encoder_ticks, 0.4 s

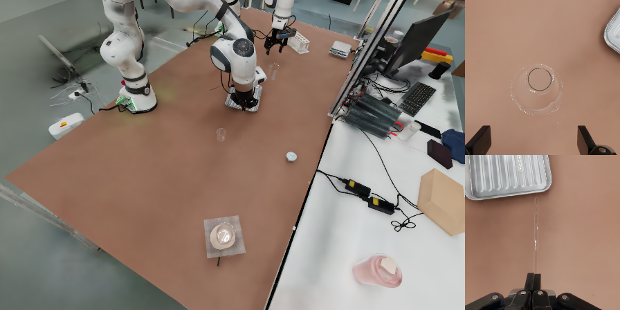R joints 18 14 -15 -117 27 127 -112, 578 -429 176, -1 30 -95, 99 15 3, 4. L joints -69 25 33 -109 -16 128 12, 499 153 162, 0 1 -100, -62 -78 -1, 86. Camera 854 -1157 853, -23 55 -81, 88 47 7
2251,2205,1878,712,2351,3496,769,4,1259,2331,2427,813,1866,3504,2181,86

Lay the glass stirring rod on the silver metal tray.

2250,2231,1933,704,2411,3516,747,0,1259,2331,2427,813,1866,3504,2181,87
